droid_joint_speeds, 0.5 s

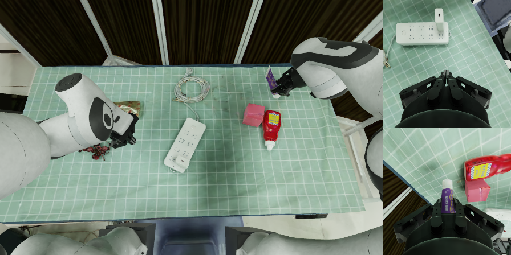R joints -27 22 16 -118 33 145 28, 623 -325 137, 25 37 -90, -91 40 -9, 29. L joints -14 -8 19 -156 -16 140 87, 367 240 120, -11 -23 -97, -91 41 0, 1. Camera 124 24 852, 38 -1 -92, 4 -100 2

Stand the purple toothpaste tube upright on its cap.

[-0.39, 0.36, 0.20, 0.28, 0.64, -0.27, -0.52, 1.00, 0.00, 0.00, 0.00, 0.00, 0.00, 0.00, 0.00, 1.00]
